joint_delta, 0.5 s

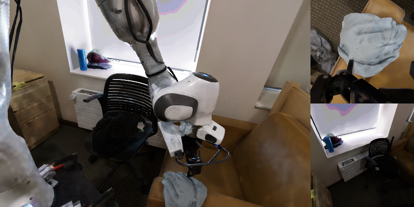R joints -18 17 -16 -138 11 155 -6, 410 -294 60, 2 -2 -100, 63 77 0, 86. Camera 20 -416 523, 71 52 -48, 62 -78 8

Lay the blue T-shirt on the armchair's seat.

R437633577535571605444499
